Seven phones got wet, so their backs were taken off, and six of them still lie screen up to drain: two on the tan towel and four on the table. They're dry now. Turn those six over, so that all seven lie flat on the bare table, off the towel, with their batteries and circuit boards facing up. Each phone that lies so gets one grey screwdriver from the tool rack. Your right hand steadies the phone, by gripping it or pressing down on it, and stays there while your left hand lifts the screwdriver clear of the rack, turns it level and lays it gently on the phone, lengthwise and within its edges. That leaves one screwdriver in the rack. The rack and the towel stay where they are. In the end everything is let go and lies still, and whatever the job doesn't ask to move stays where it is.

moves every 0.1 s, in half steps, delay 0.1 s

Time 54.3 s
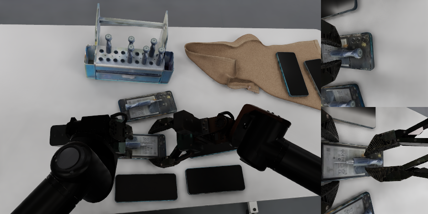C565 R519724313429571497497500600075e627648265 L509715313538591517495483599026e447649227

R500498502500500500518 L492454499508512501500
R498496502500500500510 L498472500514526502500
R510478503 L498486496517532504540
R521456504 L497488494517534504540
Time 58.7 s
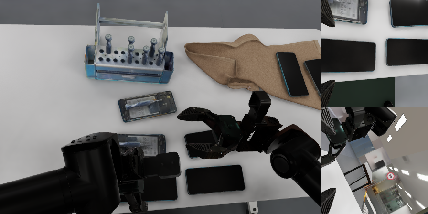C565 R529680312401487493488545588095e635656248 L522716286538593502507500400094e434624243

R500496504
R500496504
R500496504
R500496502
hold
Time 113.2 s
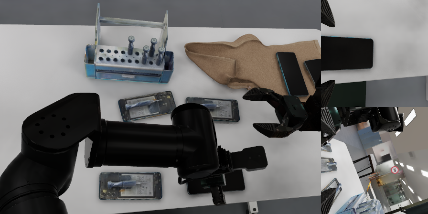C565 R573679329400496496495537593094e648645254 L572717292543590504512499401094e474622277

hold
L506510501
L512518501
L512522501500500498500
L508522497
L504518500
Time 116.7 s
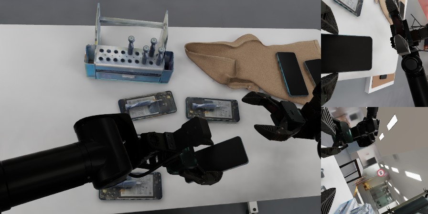C565 R572675326402479500490542590094e645648252 L564691302587548511521485403074e442624254

R495494491497500506500 L485464530498492480490
R495488491497500510500 L490442535496492468490
R497492492497500508500 L485462532498492478490
R493492493497500510500 L491464531498492478490
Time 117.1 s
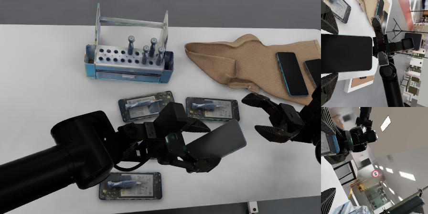C565 R571674325403474501489544589094e645649250 L561684308592535515523479405074e439626249

R493488493497502512500 L498442538496492468490
R493490489495502513500 L497440549496488464490
R493490489496502515500 L501442548498488464490e517538488
R493488491496502515500 L507448542496488464490e523544489
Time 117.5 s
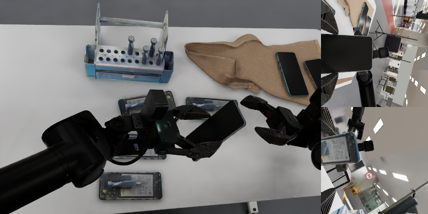C565 R570671324406466503487545588094e644651248 L561672316597513520523472407074e440630248

R493490493495502513500 L508454539496488466490
R495494494497502508500 L507470525498494480490
R493494495499502508500 L506476521498494482490
R495494494499502510500 L509470523497492476490
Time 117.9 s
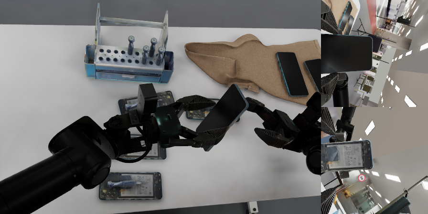C565 R569670323409460505485546588094e642653246 L562665322596496526523465409074e445636247

R496494496497500510500 L510476519498492478490
R498498498499500506500 L506486513499496488490
R498500498499502506500 L504484514498496486490
R498498498499502508500 L504480514498494482490
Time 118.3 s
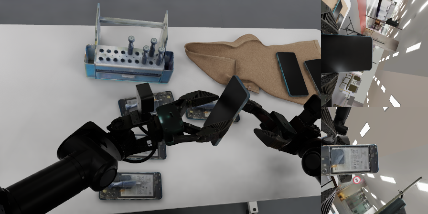C565 R569669322411455506483546587094e641654246 L563662324594484530522461411074e448640246

R496500496497500508500 L507486511498494482490
R498498498497502506500 L505486511498494484490
L503488510499496488490
R496500496497500508500 L503488510498492480490
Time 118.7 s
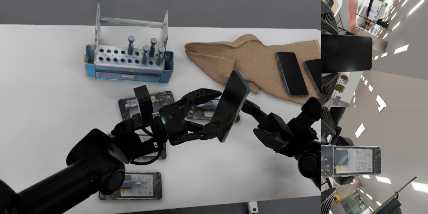C565 R568669322413452508482547587094e639655245 L565660325591475534521457412074e453645245

R494498499498502514500 L503484512496488468490
R494500499497502510500 L506494503498492478490
L500500504499496494490
L495494509
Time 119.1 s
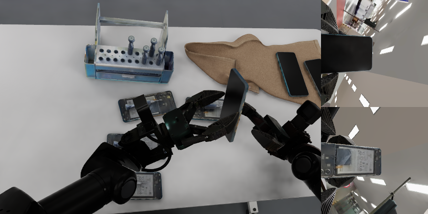C565 R567668322416447509480547586094e637656245 L566659326585464539519452414074e458650244

L498494504
L498494504
L498494504
L498496504
L500496502
hold
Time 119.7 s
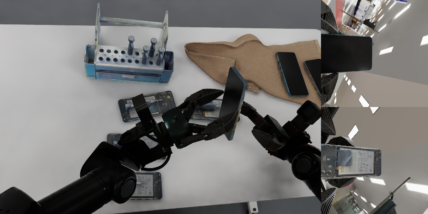C565 R567668322416447510480547586094e637656245 L565658327585464539520453414074e458650244

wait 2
R490500497
R479502496498500498500
R475502495
R477500494
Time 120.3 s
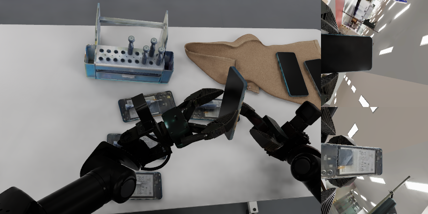C565 R565668321416447511481548586094e636657244 L565658327585464539520453414074e458650244

R485502496
R485500496498498500500
R483500496
R479500494
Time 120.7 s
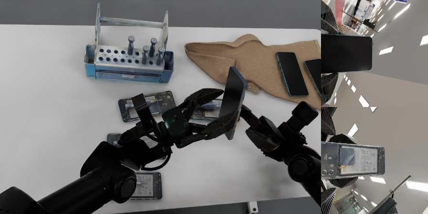C565 R563669321416447511480549585094e636657244 L565658327585464539520453414074e458650244

R481500494
R487500493500500500461
R494500497500500500461
R496500498500498500465
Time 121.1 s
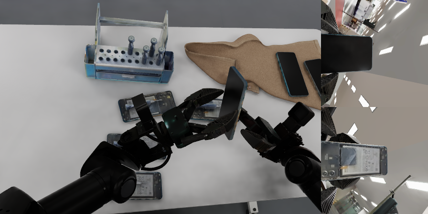C565 R561669320416447511480549585077e635658243 L565658327585464539520453414074e458650244

R496500498500498498479
R496500498500500498483
R496500498500500500483
R496502498500500500483
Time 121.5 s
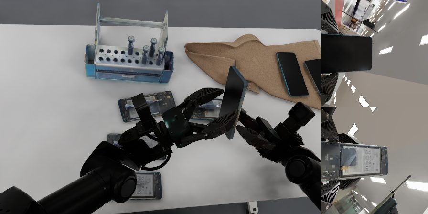C565 R561668320416447511480549585074e635658243 L565658327584464539520453414074e458650244

hold
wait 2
L498502500500500500521
L498502500500500500521
L498500500500502500518
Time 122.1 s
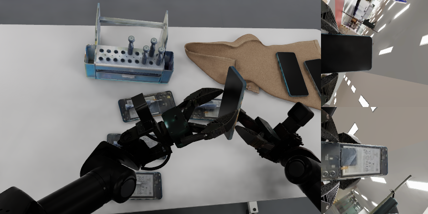C565 R560669320416448511480549585074e635658243 L565658327584464539520453414084e458650244

R504496502 L498500500500500500509
R519498506 L484502500
R533498508 L469502495
R535502510505498487490 L464504498491492507500
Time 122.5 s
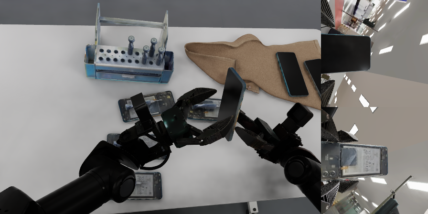C565 R562669320416447511480549585074e637657243 L563658326585464539519453414094e455648243

R529504507509498475490 L466506502483484514500
R528510499512496466490 L466508506480482518500
R527516491514494466490 L465514512478482521500
R531524487514494466490 L462516522480482522460
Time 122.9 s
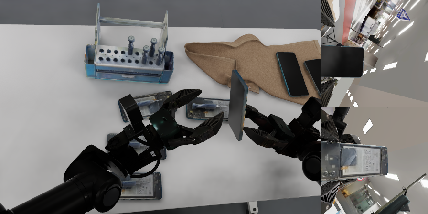C565 R568673320406466505488547588074e645652244 L555660329582481554537445425094e446643239

R530528485514494464490 L463518530482480522460
R536534480512494464490 L462522534482480522460
R538538476512494466490 L460526537482480522460
R541544471512494464490 L456530541483480524466
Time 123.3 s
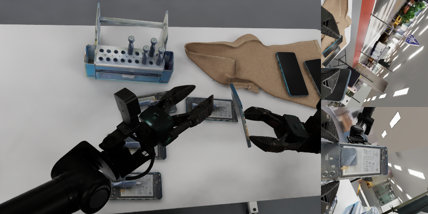C565 R575680316400490499495541591074e655645242 L547666336574503567557444440050e440637238

R543544471512492464490 L456530543483480524477
R549544470514492466490 L456530541485480524487e494490503
R549544468514494466490 L456532539487480524495e498496504
R532528478506496479490 L472520523493488513500
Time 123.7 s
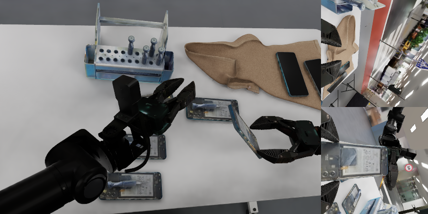C565 R584690310401516495500532595074e662639240 L538674345561524576575450456027e438633240

R532526478506496481490 L476520519493488513500
R541536473511494473490 L463532528488482521500
R536528480508496479490 L474520521492488515500
R534524482508496479490 L476518519494488515500
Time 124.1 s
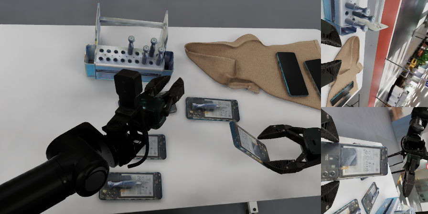C565 R591696306405531493502527596074e668633237 L533678349551534579583456466026e439633242

R542536475511494473490 L460534523490480521500
R536524482508494481490e517480486 L473522515494486515500
R532526480508494479490 L475524513492486515500
R542536479513494470490 L464534516488480521500
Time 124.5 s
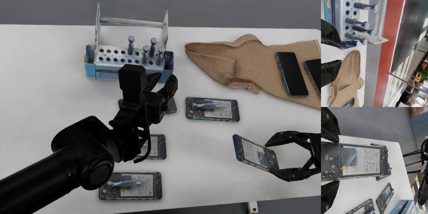C565 R597702302412546492502520598074e672627235 L526684352535545582592466479026e441633245

R552538476514494466490 L464530518491478525500
R544536479513494470490 L468528516492480523500
R524522483508494481490 L483518510494488515500
R519520488506496483490 L485514510496488515500
